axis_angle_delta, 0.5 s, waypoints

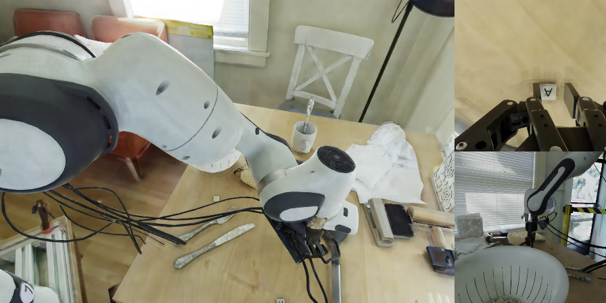R 642 -167 22, 0 1 -100, 8 100 1, 30. Camera 328 -348 688, 35 63 -70, 87 -50 -2

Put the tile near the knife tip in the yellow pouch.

position: 0.3 -0.3 -0.7; rotation: -0.66 -0.07 0.74 0.8; gripper: 3.0
